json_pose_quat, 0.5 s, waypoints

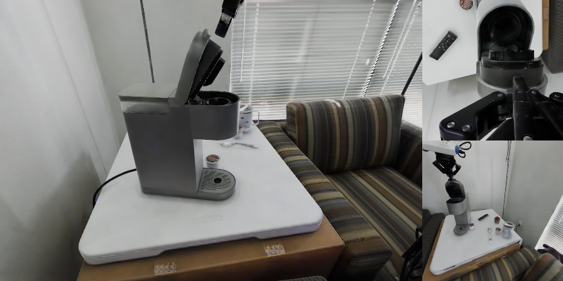R 652 145 416, 24 33 -91, -66 75 10, 0. Camera 323 472 432, 64 -57 -51, -67 -74 -1
{"arm": {"position": [0.652, 0.145, 0.416], "rotation": [0.171, -0.335, 0.919, 0.116], "gripper": 0.000}}

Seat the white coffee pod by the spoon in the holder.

{"arm": {"position": [0.613, 0.093, 0.381], "rotation": [0.247, -0.381, 0.884, 0.114]}}
